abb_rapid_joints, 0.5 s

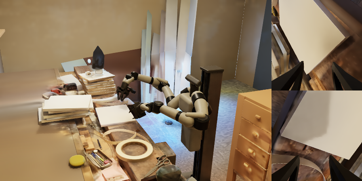R joints 40 105 83 -101 30 -30 -85, 491 -337 127, 39 28 -88, 70 53 48, 45. L joints -60 61 -46 -132 -9 0 -47, 483 -17 133, 41 -63 -66, -36 56 -75, 44. Torso joints 400. Base. Camera 911 1574 913, -26 -90 -34, -96 27 0
T_ROB_R: MoveAbsJ [40.3,104.8,82.6,-100.9,30.3,-30.3,-84.8], vmax, fine, tool0;
T_ROB_R: g_MoveTo 44.8;
T_ROB_L: MoveAbsJ [-60.4,61.3,-45.9,-132.4,-9.4,-0.2,-47.3], vmax, fine, tool0;
T_ROB_L: g_MoveTo 44.3;
Set_torso [400.0];
Set_base [0.0,0.0,0.0];

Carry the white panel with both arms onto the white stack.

T_ROB_R: MoveAbsJ [40.3,104.9,82.4,-100.6,30.3,-30.3,-84.5], vmax, fine, tool0;
T_ROB_R: g_MoveTo 44.7;
T_ROB_L: MoveAbsJ [-62.2,60.9,-47.9,-131.1,-8.6,-0.2,-47.2], vmax, fine, tool0;
T_ROB_L: g_MoveTo 45.0;
